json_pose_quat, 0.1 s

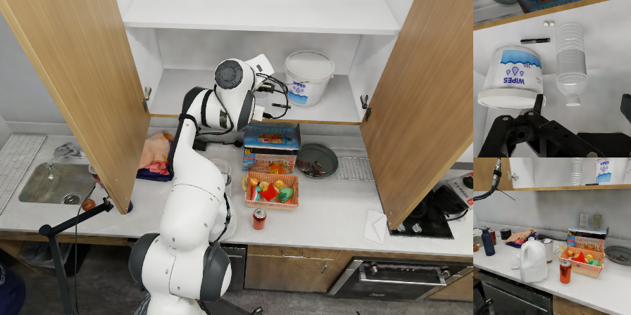R 690 105 723, 75 9 -65, -12 99 1, 87. Camera -104 -195 1374, 58 26 -77, 42 -91 0
{"arm": {"position": [0.690, 0.105, 0.723], "rotation": [0.415, -0.052, 0.908, 0.028], "gripper": 0.087}}

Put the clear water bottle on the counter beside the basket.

{"arm": {"position": [0.711, 0.108, 0.729], "rotation": [0.420, -0.069, 0.904, 0.034], "gripper": 0.088}}
